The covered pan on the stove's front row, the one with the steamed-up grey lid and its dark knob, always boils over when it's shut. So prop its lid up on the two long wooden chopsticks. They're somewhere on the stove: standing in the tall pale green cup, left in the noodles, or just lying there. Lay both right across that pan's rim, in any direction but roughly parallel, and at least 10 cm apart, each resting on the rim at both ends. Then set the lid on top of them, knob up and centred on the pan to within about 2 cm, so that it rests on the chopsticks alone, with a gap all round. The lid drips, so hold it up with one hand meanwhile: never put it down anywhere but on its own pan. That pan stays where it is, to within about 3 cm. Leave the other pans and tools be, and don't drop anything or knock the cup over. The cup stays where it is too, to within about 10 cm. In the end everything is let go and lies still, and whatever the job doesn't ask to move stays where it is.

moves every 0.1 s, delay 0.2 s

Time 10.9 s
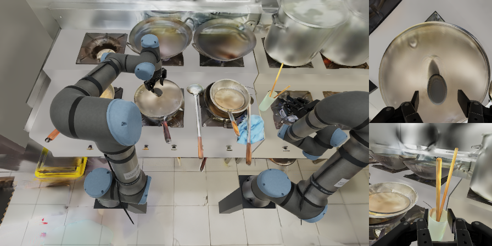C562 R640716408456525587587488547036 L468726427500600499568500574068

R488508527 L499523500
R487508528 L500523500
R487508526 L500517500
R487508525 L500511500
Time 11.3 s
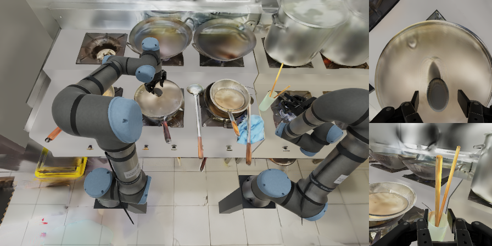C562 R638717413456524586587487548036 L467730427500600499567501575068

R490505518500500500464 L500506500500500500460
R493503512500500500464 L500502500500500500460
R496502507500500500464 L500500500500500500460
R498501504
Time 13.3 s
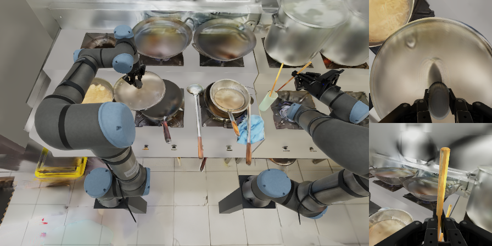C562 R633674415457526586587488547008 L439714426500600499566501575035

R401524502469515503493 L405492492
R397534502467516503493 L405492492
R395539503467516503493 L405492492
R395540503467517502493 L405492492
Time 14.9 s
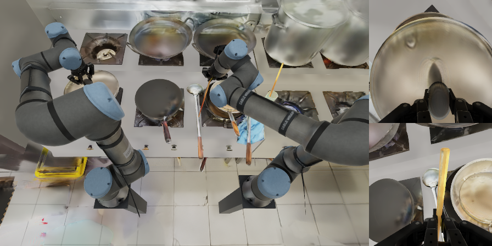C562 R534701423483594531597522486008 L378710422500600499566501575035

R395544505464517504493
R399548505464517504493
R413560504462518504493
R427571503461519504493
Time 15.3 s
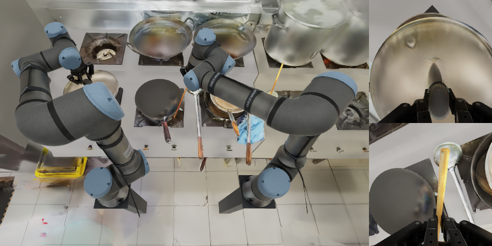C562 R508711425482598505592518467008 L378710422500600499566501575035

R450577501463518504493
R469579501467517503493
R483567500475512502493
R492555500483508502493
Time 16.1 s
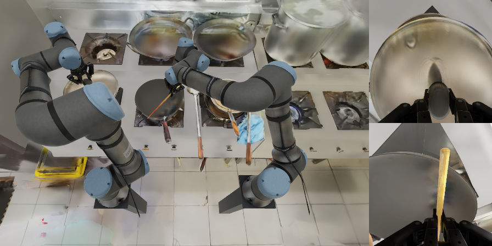C562 R486741425474590464581500442008 L378710422500600500566501575035

R502503500
R502502500
R502501500
hold
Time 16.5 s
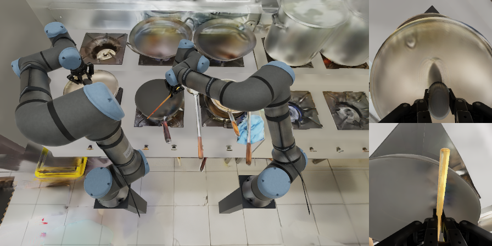C562 R486743426473589464581500441008 L378710422500600500566501575035

hold
hold
hold
hold
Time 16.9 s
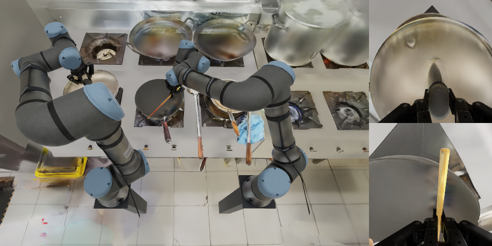C562 R486744426473589463580500441008 L378710422500600500566501575035

hold
R500500500
R500501500
R500502501
R500503501499499499493
R500504501
R500504501
R500505501
R501505501
R501504501
R501504501
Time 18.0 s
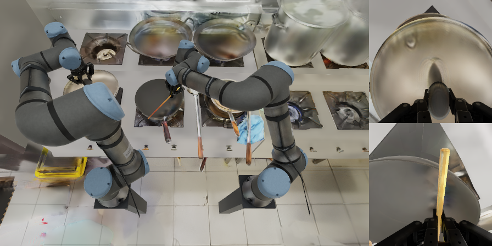C562 R486744426473589462581499441008 L378710422500600500566501575035

R500504501
R500504501
R500504501
R500505500
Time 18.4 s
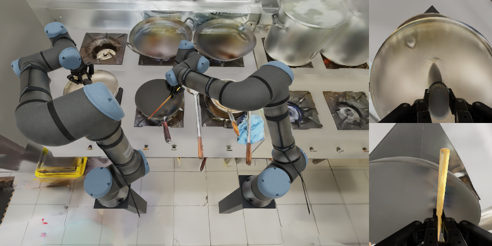C562 R486745426474589462581499441008 L378710422500600500566501575035

R501505500
R501505500
R501504500
R500504500
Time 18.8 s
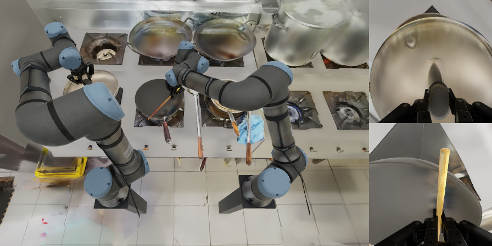C562 R486746426473589462581499441008 L378710422500600500566501575035

R500504500
R500504500
R500504500
R500504500
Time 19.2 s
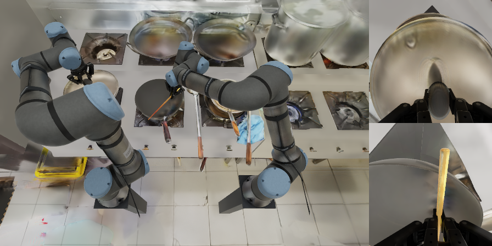C562 R486747426473589462581499441008 L378710422500600500566501575035

R500504500
R501504500
R501504500
R501504500
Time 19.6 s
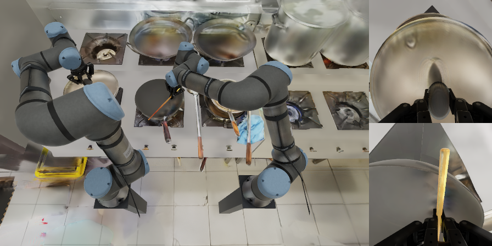C562 R486748426473589462581499441008 L378710422500600500566501575035

R501504500
R500500500
hold
R500499500
R500498500
hold
R500498500500500500516
R500498500500500500516
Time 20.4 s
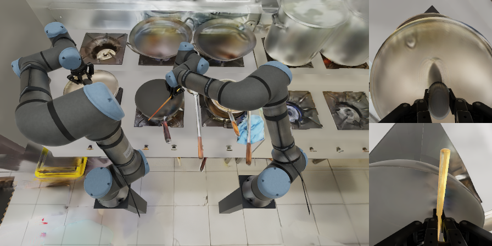C562 R486748426473589462581499441008 L378710422500600500566501575035

R500498500500500500516
R500498500500500500516
R500498500500500500508
hold
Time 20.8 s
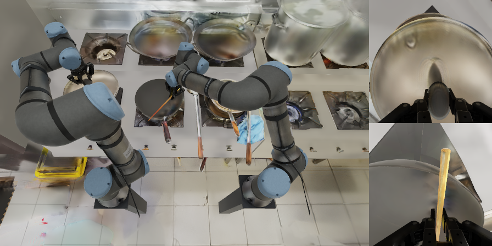C562 R486748426474589462581499441019 L378710422500600500566501575035

hold
hold
hold
hold
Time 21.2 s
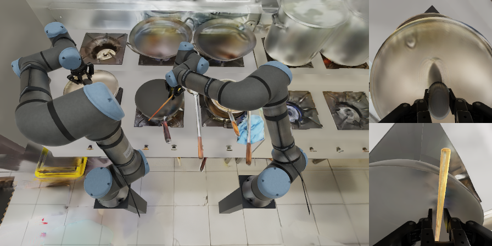C562 R486747426474589462581499441023 L378710422500600500566501575035

R500491500
R500482500501500500500
R508462500508498498500
R517445499514495496500
R540442496521493494514
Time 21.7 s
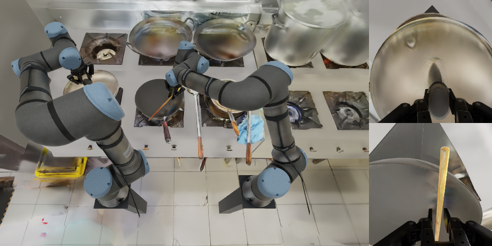C562 R486745426474589463581499441023 L378710422500600500566501575035

R563444493526491492514
R582455491528490492514
R595464490529490492514
R603473489528490492500
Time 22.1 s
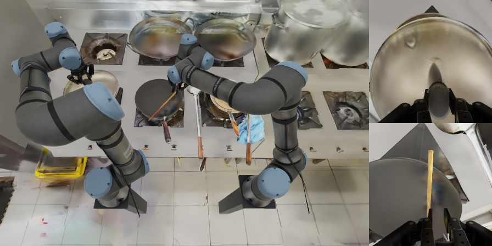C562 R494732425479595476584504446028 L378710422500600500566501575035

R607479488528491492500
R610482488527491492500
R611484488527491491500
R611485488527491491500
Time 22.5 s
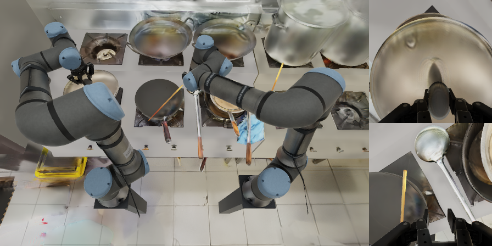C562 R518724423487599498589511455037 L378710422500600500566501575035

R612486488527491491500
R611486488527491492500
R611486487527492492500
R611486487527492492500
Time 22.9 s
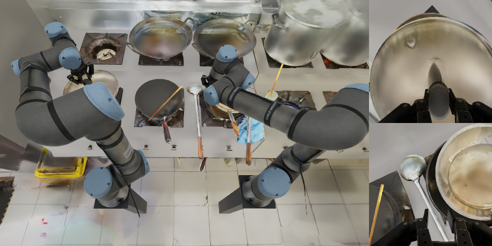C562 R545719420493598519593513465037 L378710422500600500566501575035

R611486487527492492500
R611486487527491492500
R611486487527491491500
R611486487527491491500
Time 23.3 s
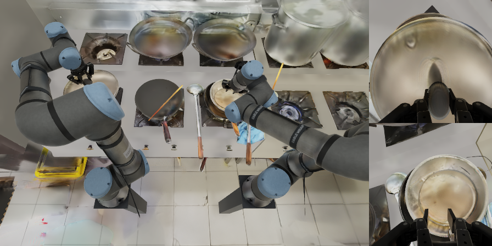C562 R571715417497591541596514475037 L378710422500600500566501575035

R611485487527491491500
R610486488527491491500
R608487490528491491500
R605491499530490490500
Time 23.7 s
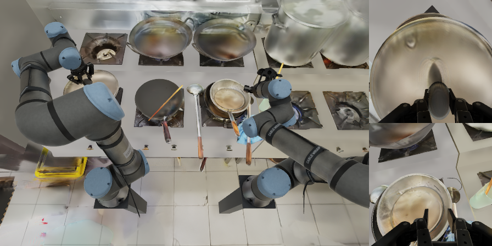C562 R598712414499580560598512485037 L378710422500600500566501575035

R602495508532490490500
R580505523531490490500
R559513535529491490500
R537517536521493492500
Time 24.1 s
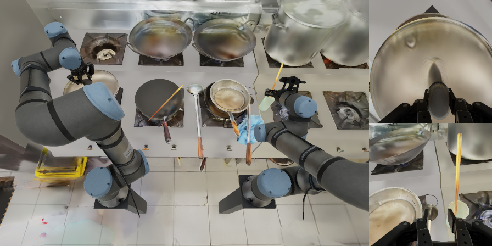C562 R623709415499563578600508496037 L378710422500600500566501575035

R521518535514496495500
R510514525508498497500
R505510516504499499500
R502507509
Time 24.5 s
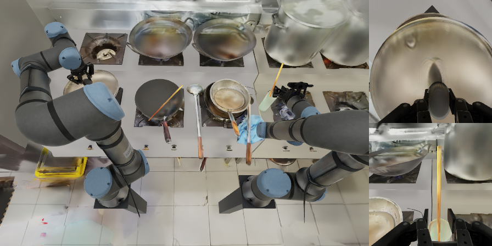C562 R634712423497546589600501503037 L378710422500600500566501575035

R501504504
R500503502
R500502501
R500502500
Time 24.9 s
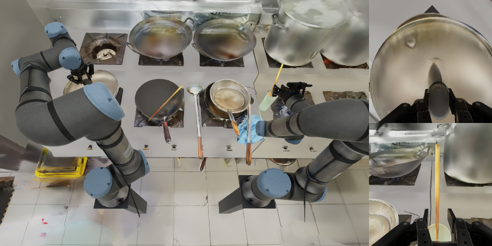C562 R635713426497544590600500503037 L378710422500600500566501575035

hold
hold
hold
hold
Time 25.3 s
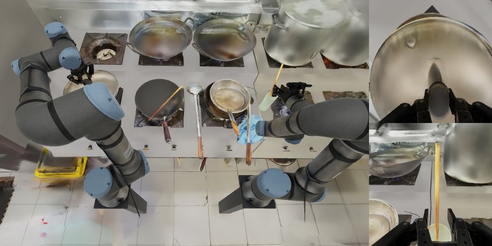C562 R635714426497544590600500503037 L378710422500600500566501575035

hold
R499504506
R499509512
R499513519
R498515525
R498515528
R498515529
R498514528
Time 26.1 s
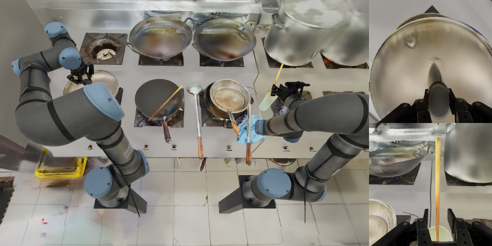C562 R635717430497544590600500503037 L378710422500600500566501575035

R498513527
R499509520500500499464
R499505514500500499464
R499503508500500500464
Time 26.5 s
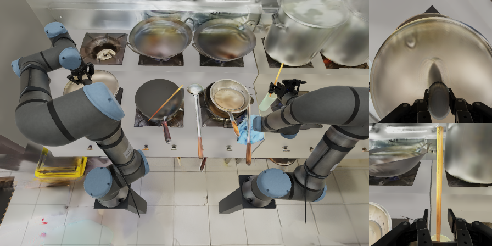C562 R635720436497544590600500503037 L378710422500600500566501575035

R499501504
R499501502500500500476
R499500502500500500492
R499490502500500500494
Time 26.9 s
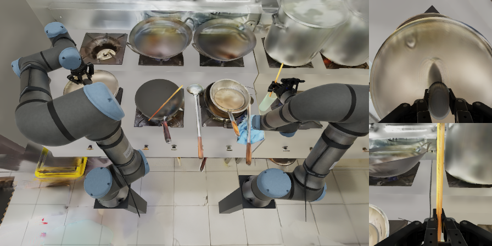C562 R635721439497544590600500503007 L378710422500600500566501575035

R500480503500500500494
R500458506500500500494
R500438508
R500422510
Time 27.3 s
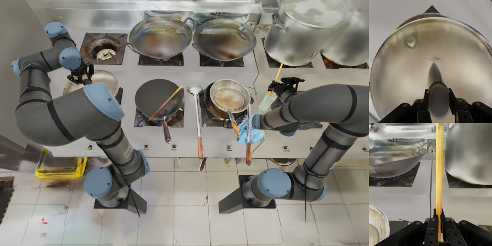C562 R634719439497545589600500503006 L378710422500600500566501575035

R500411511
R500405511
R500402511
R498401511
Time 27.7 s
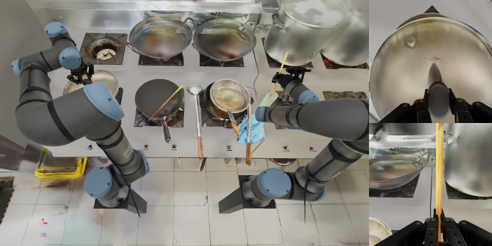C562 R635703442497545589600500503006 L378710422500600500566501575035

R496400510
R471425508495503502494
R447449505490505503494
R423481501485507504494
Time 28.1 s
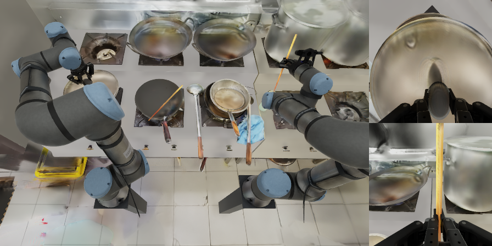C562 R634680445497545589600500503006 L378710422500600500566501575035

R407505498482508505494
R399521496481509505494
R394530495480509506494
R392535494480510506494
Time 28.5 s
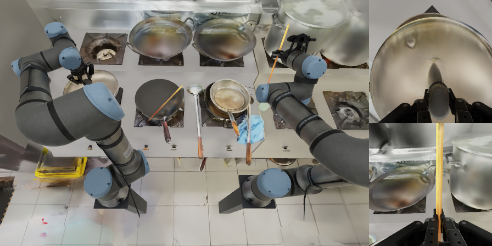C562 R618673447500554584600504498006 L378710422500600500566501575035

R391537494479510506494
R391538494479510506494
R391539494479510505495
R391539495479509505494
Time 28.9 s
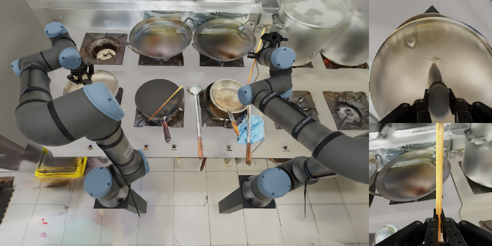C562 R592681446502568573599508489006 L378710422500600500566501575035

R390539495479509506494
R390540495479510506494
R390540494479510506494
R390540494478510506494
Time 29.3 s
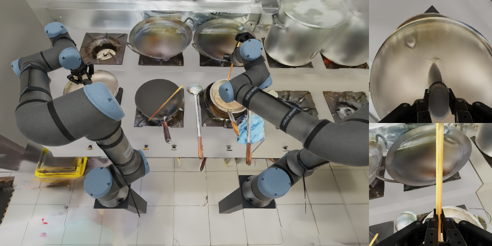C562 R565691446504580560597511480006 L378710422500600500566501575035

R390540494478510506494
R390540494478510506494
R390541494478510506494
R389541494478510506494
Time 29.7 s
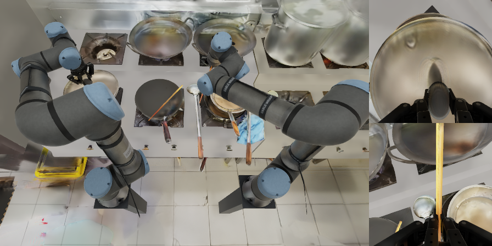C562 R538701445503590544595511470006 L378710422500600500566501575035

R389541494478510506494
R389541494478510506494
R390540495478509506494
R390540495478509507494
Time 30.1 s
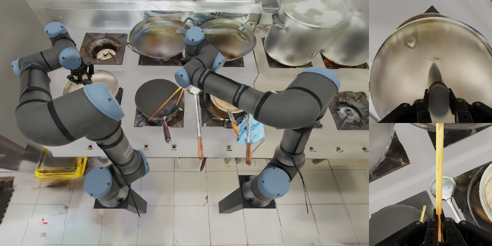C562 R512710445501596527591510460006 L378710422500600500566501575035

R390540495479509507494
R394545495478510507494
R399549494478510507494
R420557495478510506494
